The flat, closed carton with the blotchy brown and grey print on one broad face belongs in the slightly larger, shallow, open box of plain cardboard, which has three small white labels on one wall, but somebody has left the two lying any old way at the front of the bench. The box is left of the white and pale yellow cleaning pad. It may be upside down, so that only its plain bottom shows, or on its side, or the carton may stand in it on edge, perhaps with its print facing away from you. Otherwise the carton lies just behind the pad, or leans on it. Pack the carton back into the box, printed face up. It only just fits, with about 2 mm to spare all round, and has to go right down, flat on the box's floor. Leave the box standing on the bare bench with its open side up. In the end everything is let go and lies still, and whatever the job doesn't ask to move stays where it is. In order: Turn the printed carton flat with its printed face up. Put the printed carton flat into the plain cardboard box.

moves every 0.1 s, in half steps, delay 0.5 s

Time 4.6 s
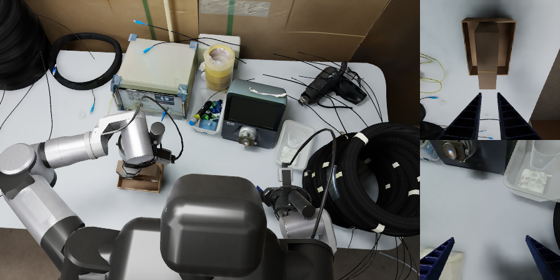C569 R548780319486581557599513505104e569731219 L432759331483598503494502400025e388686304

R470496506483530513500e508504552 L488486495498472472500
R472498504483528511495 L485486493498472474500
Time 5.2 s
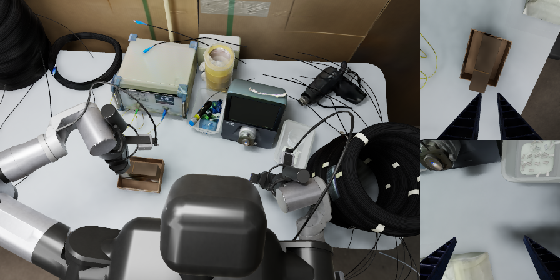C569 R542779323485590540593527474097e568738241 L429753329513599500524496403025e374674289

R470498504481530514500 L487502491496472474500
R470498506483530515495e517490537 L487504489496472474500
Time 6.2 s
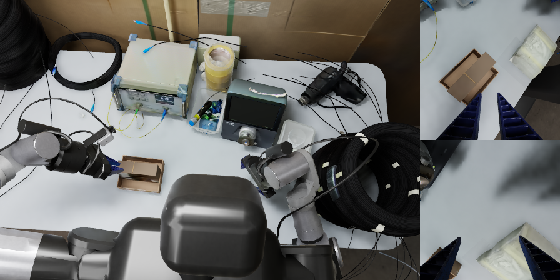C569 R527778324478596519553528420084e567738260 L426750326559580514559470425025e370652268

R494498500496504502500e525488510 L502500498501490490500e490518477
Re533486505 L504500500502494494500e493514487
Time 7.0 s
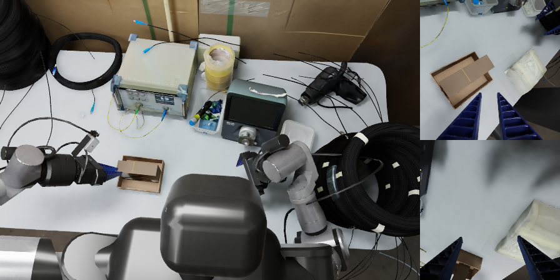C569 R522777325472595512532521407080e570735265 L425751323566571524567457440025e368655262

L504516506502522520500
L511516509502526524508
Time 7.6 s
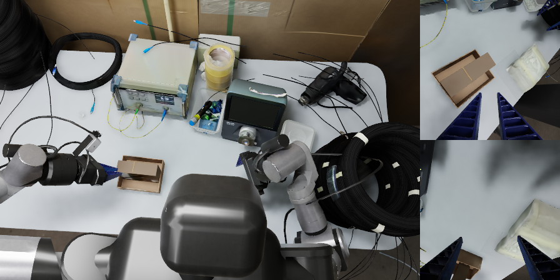C569 R521777325472595512532521407080e570735266 L424753323564574521566461436025e368655263

L513514509502528524505
L511516509502528524507
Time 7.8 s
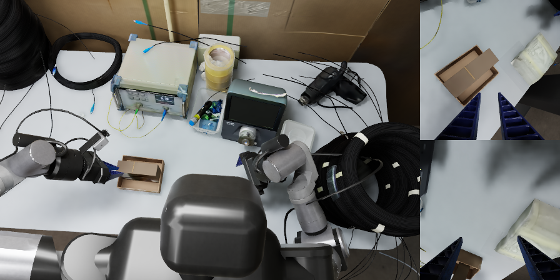C569 R521777325472595512532521407080e570735266 L425755324558580515563467430030e369655267

L513516509502528526505e512522543
L511516507502526526507e514526543
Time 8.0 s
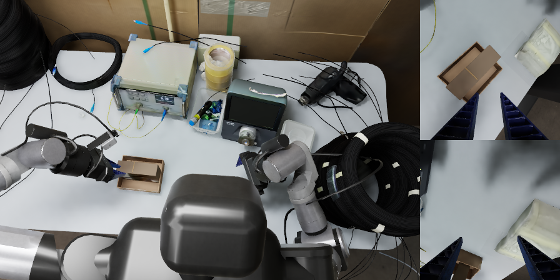C569 R521777325472595512532521407080e570735266 L426757325552585511559474423035e370656271

L512518505502526524505
L510518505502528524507
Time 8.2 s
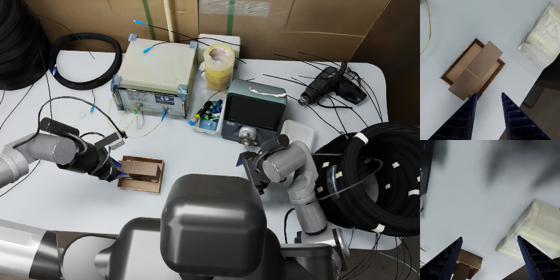C569 R521777325472595512532521407080e570735266 L426759326545589507553480418039e371656276

L511516507502528524505
L511518507502526524507
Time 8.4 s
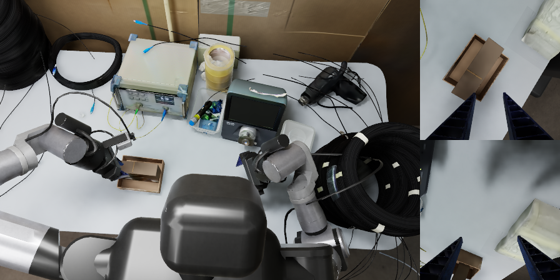C569 R521777325472595512532521407080e570735266 L427760327536593504547485413043e372657281

L510518505502526524505
L508518505502526526507
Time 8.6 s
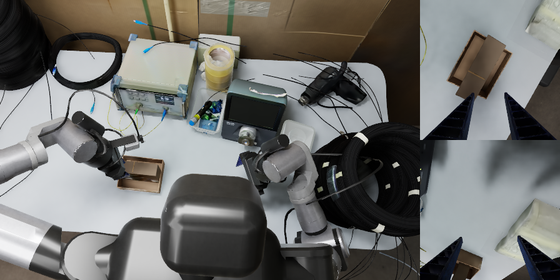C569 R521777325472595512532521407080e570735266 L427762327527596501540490409047e374659285

L508518505502526526505
L506510504501516514500
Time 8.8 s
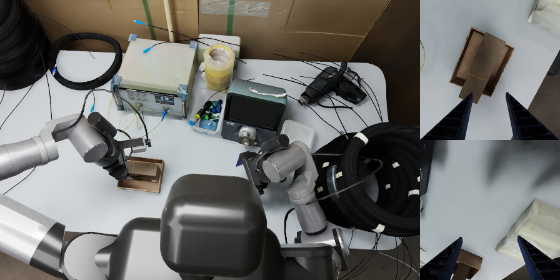C569 R521777325472595512532521407080e570735266 L428764328519598500531494405051e377661290

L504508504501514512505
L500510506501516516505
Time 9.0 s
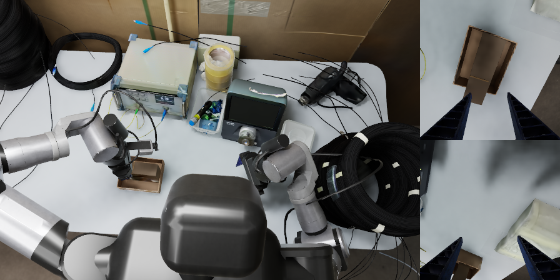C569 R521777325472595512532521407080e570735266 L429766329510599500522497403055e380662296

L506512504501516516500
L502512506501514516505e526524526
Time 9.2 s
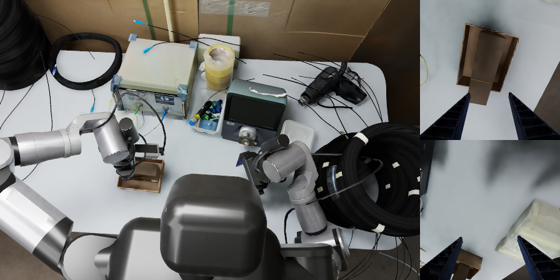C569 R521777325472595512532521407080e570735266 L430768330500600500513500401059e384663301

L504512504501516516505e528528524
L506512504499516516500
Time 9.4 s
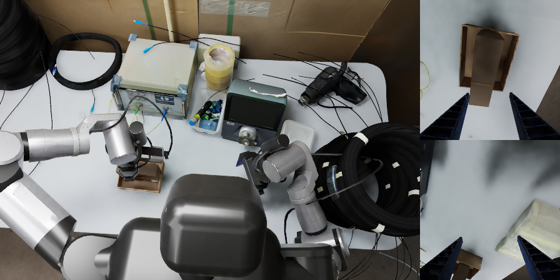C569 R521777325472595512532521407080e570735266 L430769330496600501507501400062e387665304

L504508502499510510500
L502504502500504504500
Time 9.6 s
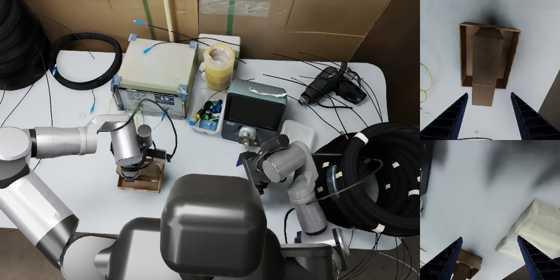C569 R521777325472595512532521407080e570735266 L431770331490599502501502400065e390666307

hold
hold
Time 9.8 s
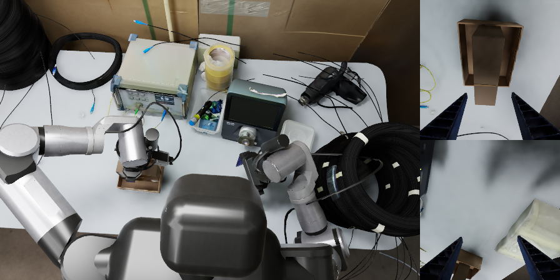C569 R521777325472595512532521407080e570735266 L430771331484599503496503400068e393668309

hold
hold
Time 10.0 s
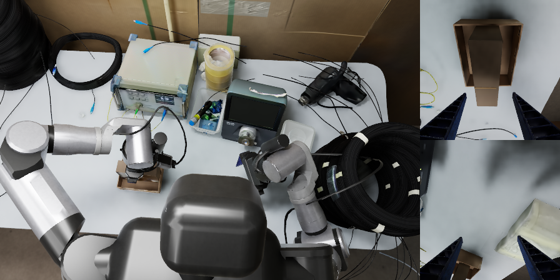C569 R521777325472595512532521407080e570735266 L431772331480598504491502400070e395670312

L500520502
L498534504
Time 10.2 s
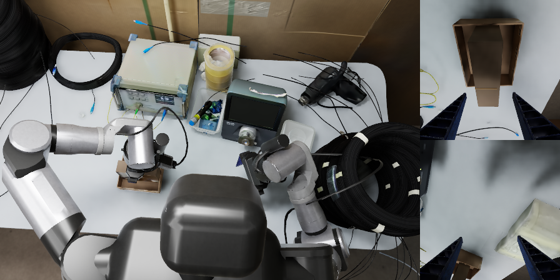C569 R521777325472595512532521407080e570735266 L431772332479598504490502401070e396670312

L496538500498500500500
L498530500
L498526500498502498500e496526498
L498522500e494526496
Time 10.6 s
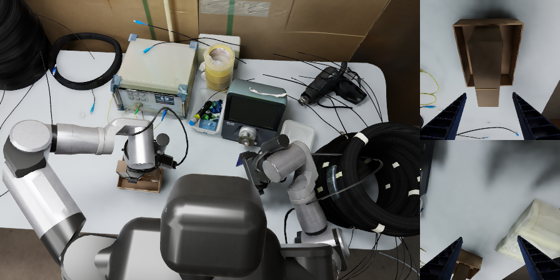C569 R521777325472595512532521407080e570735266 L431773332478598505489502401070e397670312

L500512500
L500510500498500500494
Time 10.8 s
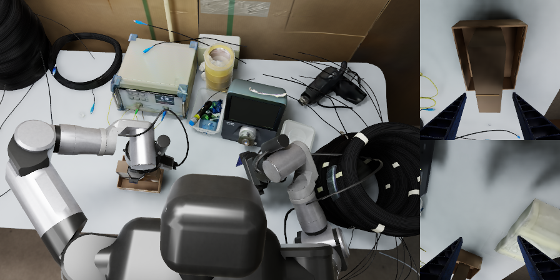C569 R521777325472595512532521407080e570735266 L431776332478598505489502401070e397672313

L502512500498500500494
L500514498500500500492
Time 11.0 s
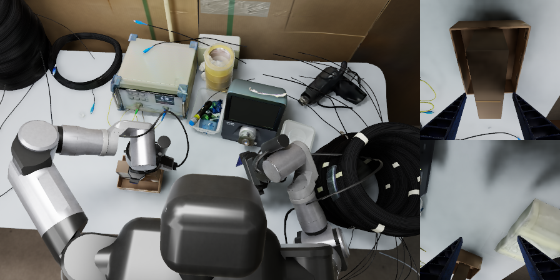C569 R521777325472595512532521407080e570735266 L431779333479598504489502401070e398674313

L500514498
L500512496
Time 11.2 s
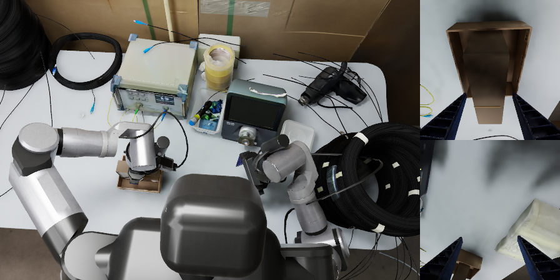C569 R521777325472595512532521407080e570735266 L431781333479598504488501401070e397676313

L500508498498498500488
L500504498498498500494
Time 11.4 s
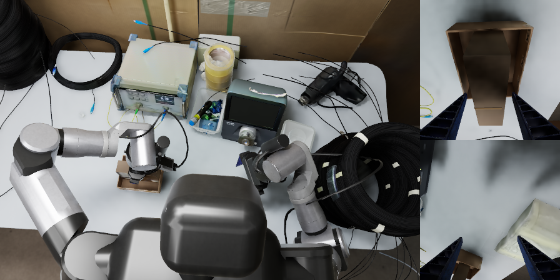C569 R521777325472595512532521407080e570735266 L431782333479598504488501401066e397677313

L500502498500500500488
L502502498500500498488
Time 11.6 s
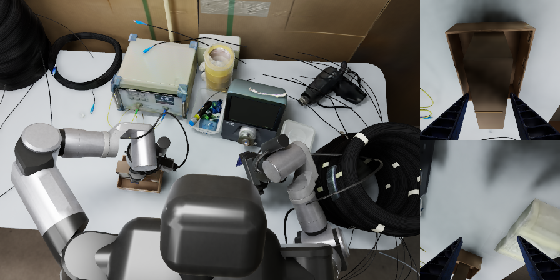C569 R521777325472595512532521407080e570735266 L431783333479598504488501401062e398678313

L500502498500500498488
L498500498500500500488
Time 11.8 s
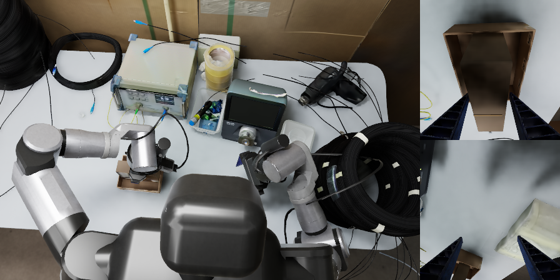C569 R521777325472595512532521407080e570735266 L431784333479598504488501401058e398678313

L498500500500500500488
L500500500500500500494
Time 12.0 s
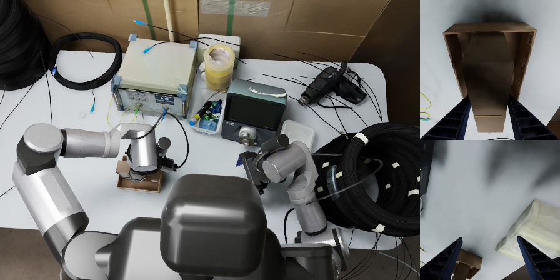C569 R521777325472595512532521407080e570735266 L431784333479598503489501401051e398679313

L500500500500500500494
L500500500500500500494
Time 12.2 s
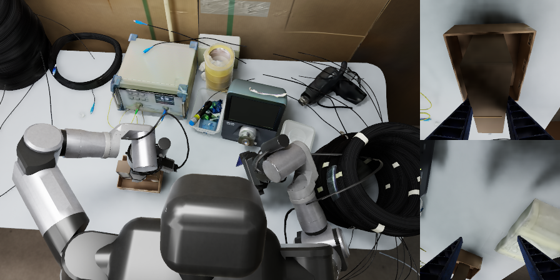C569 R521777325472595512532521407080e570735266 L431784333479598504489501401043e398679313

L500500500500500500504
hold
